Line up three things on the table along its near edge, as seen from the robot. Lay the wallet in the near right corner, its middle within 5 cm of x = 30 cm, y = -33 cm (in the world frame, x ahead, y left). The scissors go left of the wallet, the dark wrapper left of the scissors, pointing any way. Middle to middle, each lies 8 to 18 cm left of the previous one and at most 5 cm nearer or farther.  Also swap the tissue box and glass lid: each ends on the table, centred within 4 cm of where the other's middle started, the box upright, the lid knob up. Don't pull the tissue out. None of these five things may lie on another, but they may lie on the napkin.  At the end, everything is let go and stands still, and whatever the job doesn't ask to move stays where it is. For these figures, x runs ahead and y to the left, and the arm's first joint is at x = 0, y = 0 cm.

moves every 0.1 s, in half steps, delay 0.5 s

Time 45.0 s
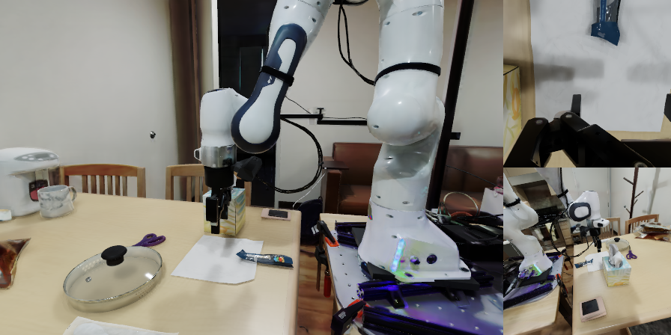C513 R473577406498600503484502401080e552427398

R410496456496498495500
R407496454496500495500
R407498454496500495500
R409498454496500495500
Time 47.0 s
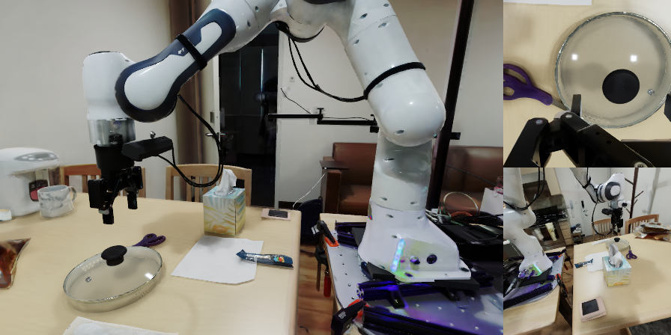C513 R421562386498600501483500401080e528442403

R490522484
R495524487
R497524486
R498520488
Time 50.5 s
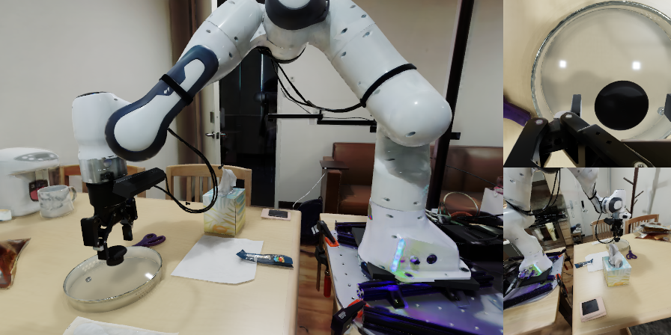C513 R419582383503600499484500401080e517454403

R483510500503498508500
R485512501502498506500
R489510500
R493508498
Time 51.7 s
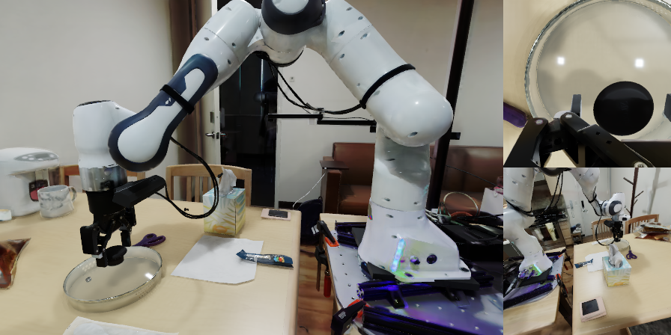C513 R417586383500600500484500401080e515456403

R503502501500500500460
R503500501500500500460
R503500501500500500460
R500500500500500500460
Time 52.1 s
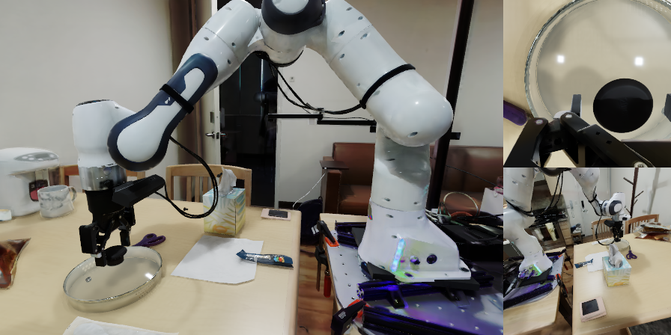C513 R417586383500600500484500401080e515456403

R502500499500500500460
R502500499500500500460
R502500499500500500460
hold
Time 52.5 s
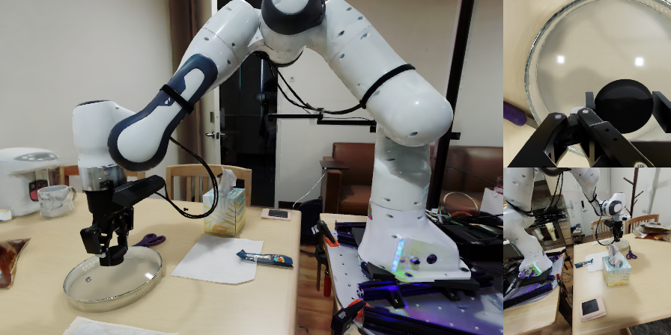C513 R417586383500600500484500401055e515456403

hold
hold
hold
hold
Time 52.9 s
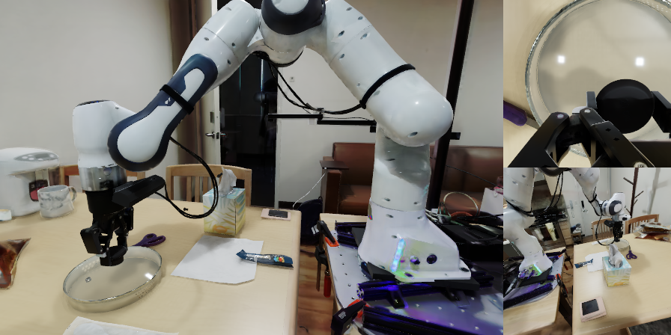C513 R417586383500600501484501401055e516456403

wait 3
R501472502
R501446504
R503430527500494500490
R507418549500490500490
R514420574499486498490
R518430587497484497490
R524446591497484497490
R525458589497482497490
R526464584497482497490
R524466580495482498490
R523466581495482498490
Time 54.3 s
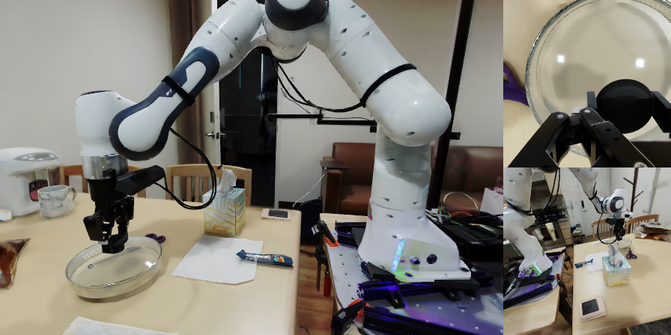C513 R416579392499600502488502401055e518453406

R521466582495482498490
R521468582495482498490
R520468580495482498490
R518468581495482498490
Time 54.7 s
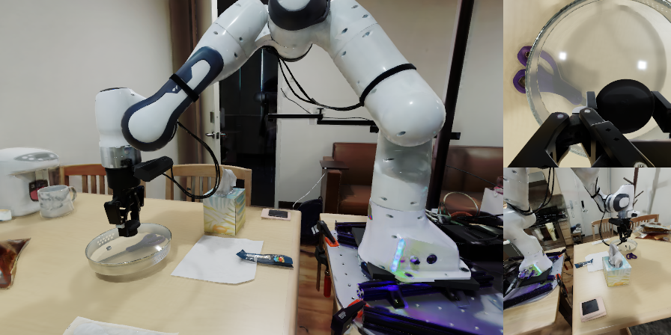C513 R418578406499600502494502400055e521452411

R516470579496482499490
R514470582496482499490
R512470583496480499490
R511472583496480499490
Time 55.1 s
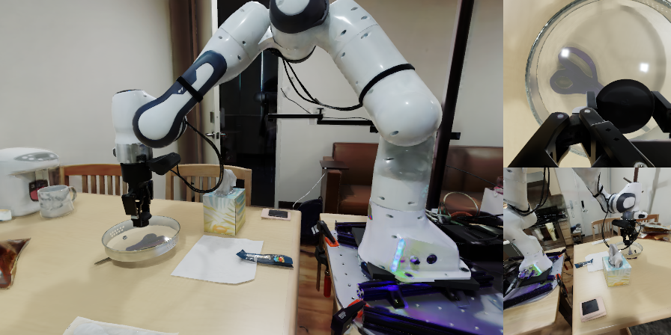C513 R420578420500600502501502400055e523452416

R507472585496482499490
R507474587496482499490
R506476587496482499490
R506478589496482499490
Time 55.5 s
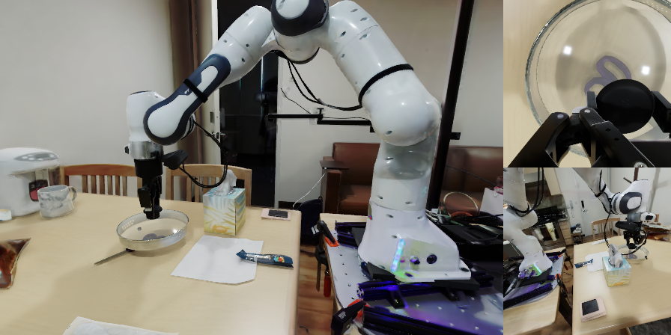C513 R424578433500600502509502400055e526452420

R504480590496482499490
R505482592496482499490
R505482592496482499490
R506486594496482499490
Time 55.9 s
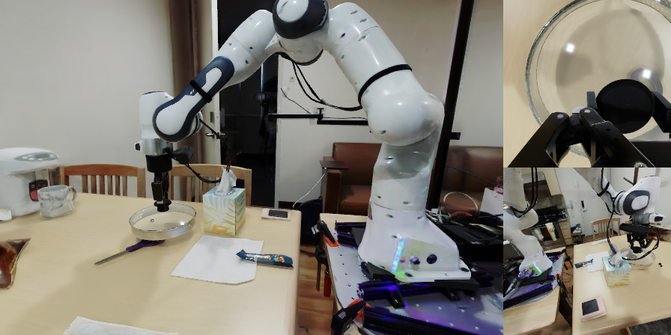C513 R427578446500600502516502401055e528453425

R506486594496482499490
R501486568496486499490
R499490562496486499490
R498492554496486499490
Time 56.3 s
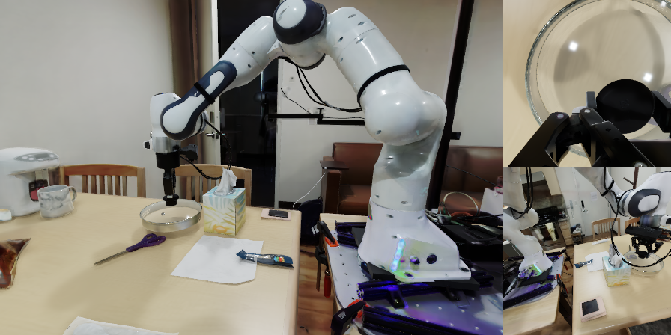C513 R429578459500600502523502403055e530455429

R497492552498486501490
R496490544498488501490
R495494534498492501490
R492498526498492501490
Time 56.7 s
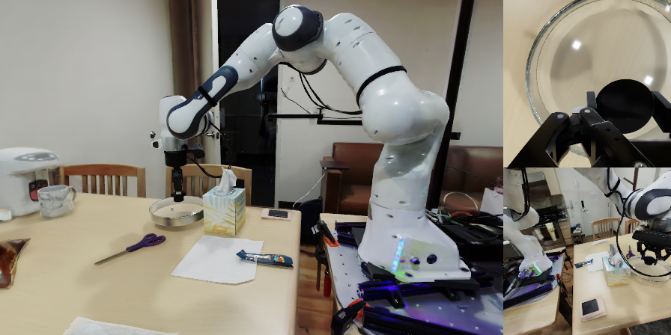C513 R432580470500600501528501404055e530458434

R492500520498492501490
R492500518498494501490
R490500520498494501490
R490498520501494502490
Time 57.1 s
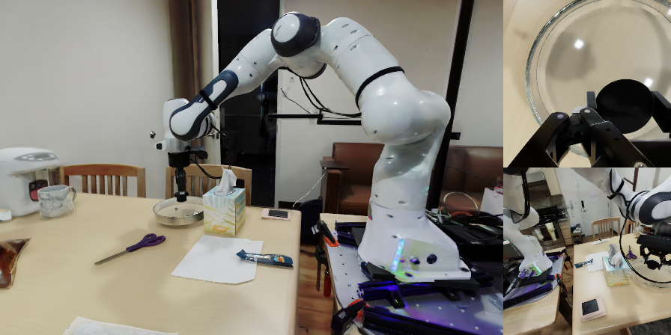C513 R433582475500600501532501405055e530460436

R488498521501494502490e494510500
R492500518501494502490
R491500516499494503490
R489498512
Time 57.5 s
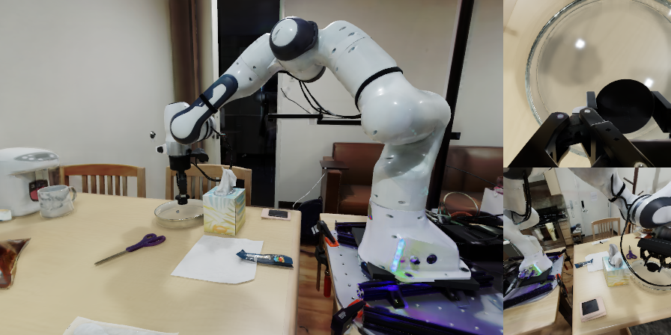C513 R433585476501600500532499405055e530462437

R489498512
R489498512
R489498512
R491498510
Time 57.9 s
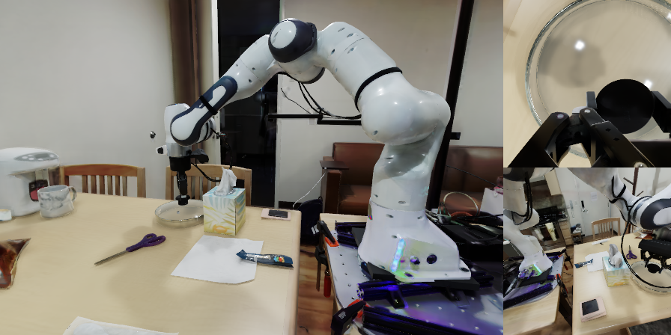C513 R433585477501600501533500406055e529463437

R493498505
R494498500
R497498497
R498498494
R501498496
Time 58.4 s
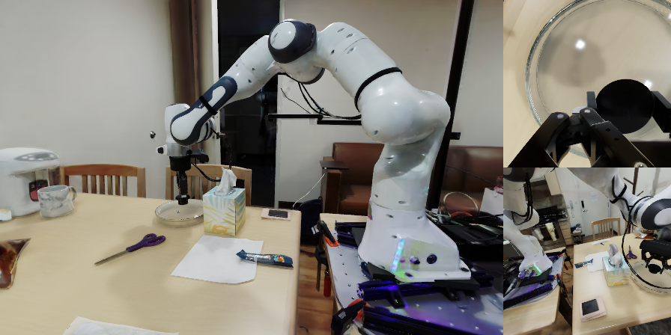C513 R432585478500600500535500406055e529464437

R501498496
R501498496
R501498497
hold
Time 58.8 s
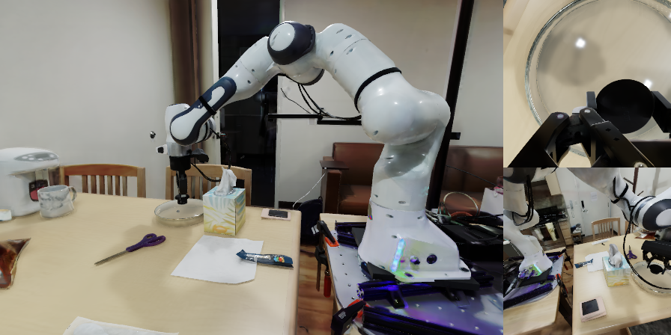C513 R432585479500600500535500406055e529464438

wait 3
R504498499500500500525
R504498499500500500525
R504496499500500500525
R504492499500500500518
R504466499502500499509
R504440499
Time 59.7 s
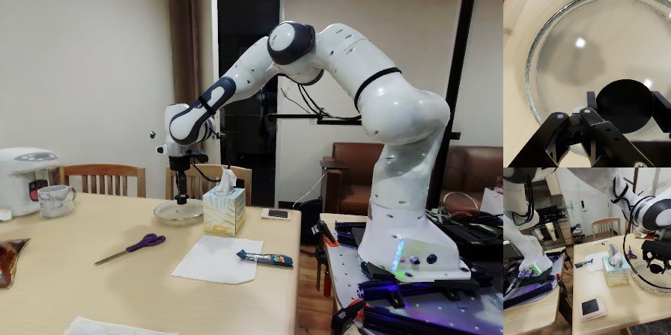C513 R431585478500600500535500406055e529464437

R514426491499484498500
R528420484499470496500
R543428476499458496500
R558438471499452496500
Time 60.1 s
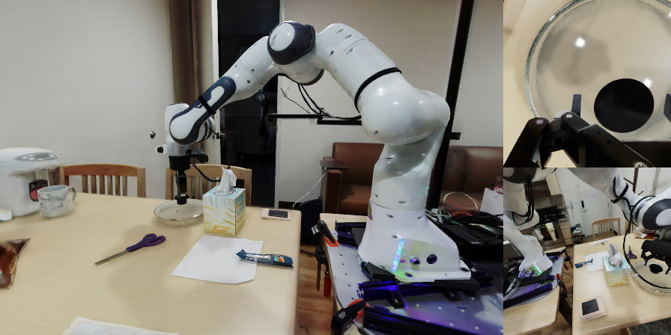C513 R431585479499600500535500406080e529463437

R568446465499450496500
R573448461499448496500
R575448461501448497500
R577448460501448497500
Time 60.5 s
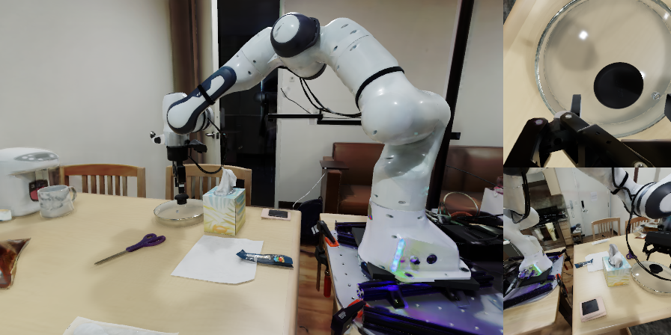C513 R430573478499600500545501411080e532458435

R576448458501448497500
R576448458501448497500
R577450460501448497500
R577450460501448497500
